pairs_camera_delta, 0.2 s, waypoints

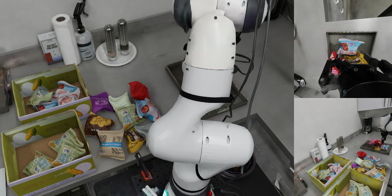R 296 -53 1341, 24 58 78, -89 45 -6, 88. Camera 1103, -1 -65 -76

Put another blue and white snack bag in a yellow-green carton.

position x=+0 y=+6 z=+7 rotation rx=+0.9 ry=+0.3 rz=+0.2
